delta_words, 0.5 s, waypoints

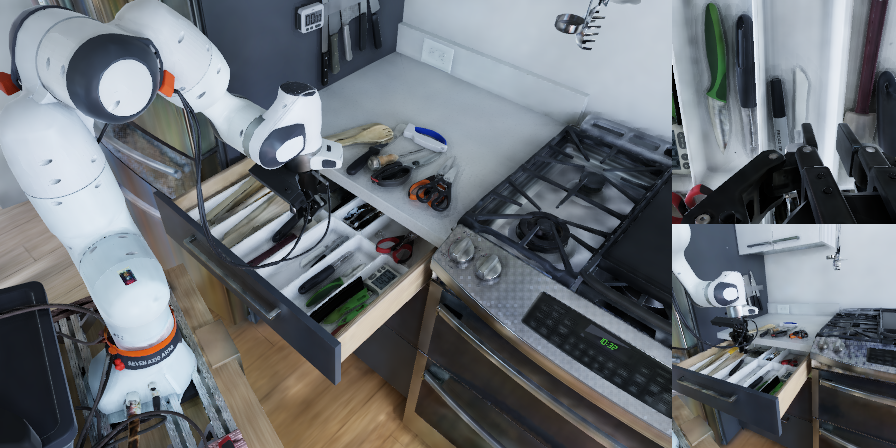R -74 865 888, -1 100 0, -70 -1 71, 22. Camera 873, 0 71 71, 100 0 0

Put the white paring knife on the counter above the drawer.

R right 4 down 79 away 3 ccw 1 open 1
